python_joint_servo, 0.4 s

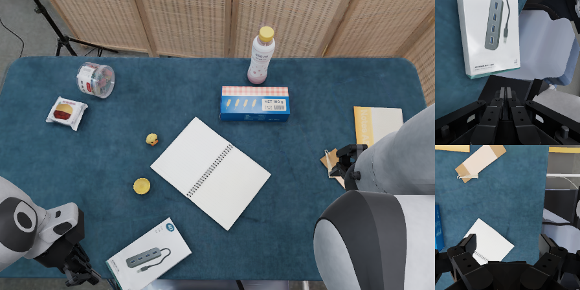R joints 1 -41 -1 -153 0 113 45, 337 -249 331, 3 0 -100, -100 0 -3, 85. L joints 4 2 13 -162 -21 124 46, 204 254 71, -48 -44 -76, -66 -39 64, 1. Camera 232 -34 842, 37 0 -93, 0 -100 1
right.servo_j([0.011, -0.720, -0.018, -2.665, -0.007, 1.976, 0.788])
right.gripper.move(0.085)
left.servo_j([0.070, 0.034, 0.219, -2.822, -0.359, 2.163, 0.808])
left.gripper.move(0.001)

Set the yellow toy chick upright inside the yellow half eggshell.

left.servo_j([0.061, 0.201, 0.200, -2.784, -0.453, 2.271, 0.899])
left.gripper.move(0.000)
